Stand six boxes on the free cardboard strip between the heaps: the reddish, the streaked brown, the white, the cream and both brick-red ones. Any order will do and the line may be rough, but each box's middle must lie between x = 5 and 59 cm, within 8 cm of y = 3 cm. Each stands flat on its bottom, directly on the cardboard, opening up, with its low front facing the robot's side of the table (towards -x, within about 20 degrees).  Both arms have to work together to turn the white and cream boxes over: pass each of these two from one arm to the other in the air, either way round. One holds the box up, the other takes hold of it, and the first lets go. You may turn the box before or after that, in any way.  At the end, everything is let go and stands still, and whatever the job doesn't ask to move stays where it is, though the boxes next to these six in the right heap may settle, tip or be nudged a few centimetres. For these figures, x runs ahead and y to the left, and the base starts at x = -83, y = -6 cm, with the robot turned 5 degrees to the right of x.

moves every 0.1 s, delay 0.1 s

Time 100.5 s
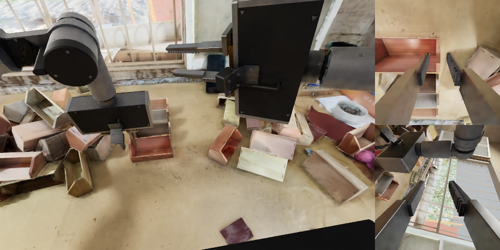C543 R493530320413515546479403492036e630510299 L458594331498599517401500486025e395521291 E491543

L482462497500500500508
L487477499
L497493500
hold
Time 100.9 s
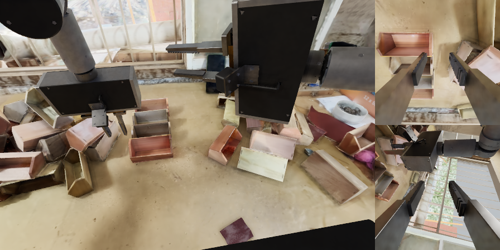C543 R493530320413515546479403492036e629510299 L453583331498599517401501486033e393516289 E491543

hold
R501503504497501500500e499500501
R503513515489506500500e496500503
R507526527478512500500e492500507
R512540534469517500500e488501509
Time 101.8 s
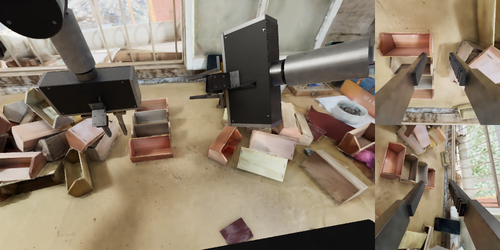C543 R504562340439557555496428570036e621511305 L453583331498599517401501486033e393516289 E491543

R534567496458532495500e481505513
R534561485460532493500e481506513
R532551476464530492500e481506512
R527539472469526491500e483506510
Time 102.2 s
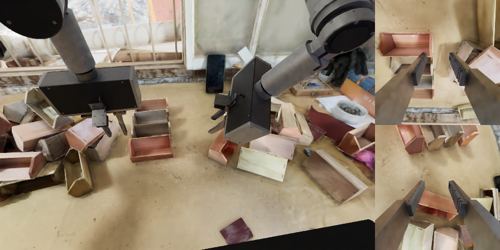C543 R520590333471591529537483591036e613514311 L453583331498599517401501486033e393516289 E491543

R521526474476521492500e486505508
R515517478482516494500e490504506
R509509487490509496500e494502503
R503503495496503498500e497501501
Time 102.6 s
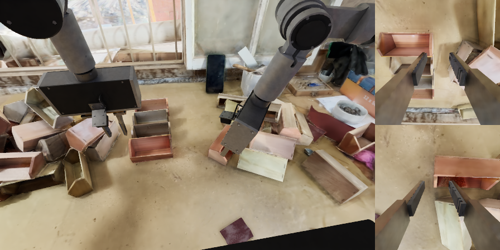C543 R525596326482598513554499584036e609516313 L453583331498599517401501486033e393516289 E491543

hold
hold
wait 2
R500505500
R499511500
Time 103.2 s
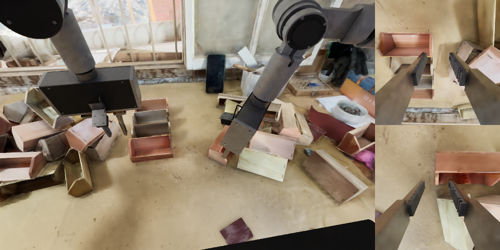C543 R525597326483598512554500584036e608516314 L453583331498599517401501486033e393516289 E491543

R498514500
R499510500
R499509501
R498512501
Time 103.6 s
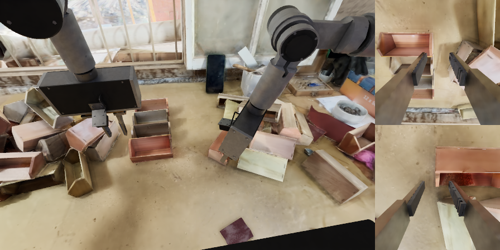C543 R525602326483598512554500584036e608518315 L453583331498599517401501486033e393516289 E491543

R497513501499500500500
R497513501
R498513501
R498510501
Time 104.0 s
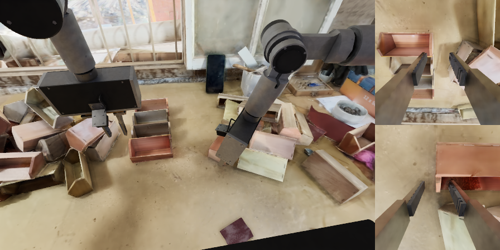C543 R524608327483598511554500584036e606521316 L453583331498599517401501486033e393516289 E491543

R499504501500500500465
R500500500500500500465
R500500500500501500475
R500500500500500500489
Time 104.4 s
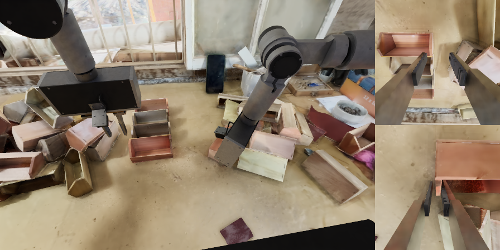C543 R524609327483598511555500584006e606521317 L453583331498599517401501486033e393516289 E491543

R500499500500500500495
R500499500500500500495
R500500500500500500495
R500495499 L500500500500497499500
R499489497 L500500500500494498500
R498487496 L501499500500493497500
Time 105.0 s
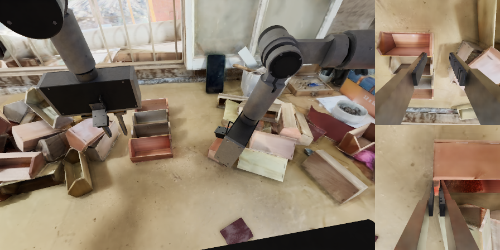C543 R524607326483598511555500584006e606520316 L454584330499599517402502481033e392516288 E491543

R498486497 L501499499500493496500
R499486497 L501499499500493496500
R499489497 L500499500500494497500
R494488501496506502496 L505494498500492496500
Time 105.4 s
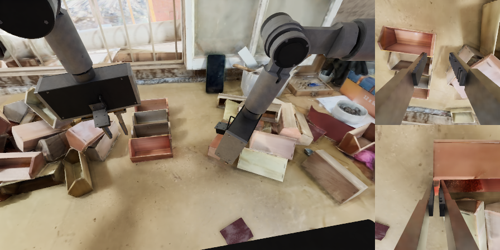C543 R523603325483598511555500584006e605518316 L454584330502599517404507472033e391516288 E491543

R489484504492513503496 L510489496500489495500
R487483505490515504496 L512488495500488495500
R488484504490515504496 L512488495500487494500
R488484504491515504496 L512488495500487494500
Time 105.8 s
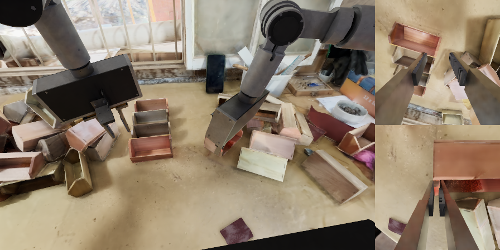C543 R518596327479598502571514569006e604518316 L458579328507598517412514455033e391514286 E491543

R487483505491515504496 L512488495501488494500
R487483505490515504496 L512488495501488494500
R488483504490515504496 L511488495500488494500
R488484504491514504496 L511488495500488494500
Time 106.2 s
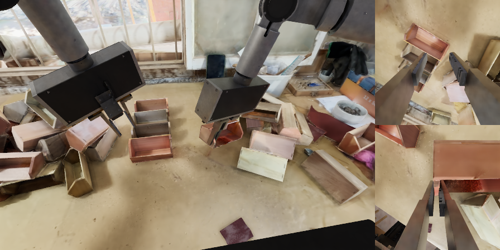C543 R513588329472596494583527549006e602519316 L463575326512597519423521440033e391510284 E491543

R488484505491514504496 L512487495500488494500
R487483505490515504496 L512487495500488495500
R487483505490515504496 L512488495500487495500
R488483505490515504496 L512488495501487494500
